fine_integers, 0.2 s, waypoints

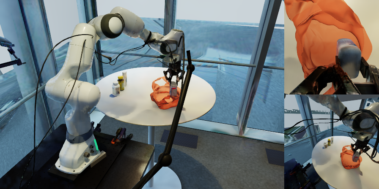R 598 -311 144, 0 0 -100, 46 -89 0, 39. Camera -706 -585 782, 82 31 -48, 35 -94 -1
59760,-31081,14369,30466,7493,55,3925

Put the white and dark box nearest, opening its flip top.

58758,-29533,18769,30496,7304,52,50
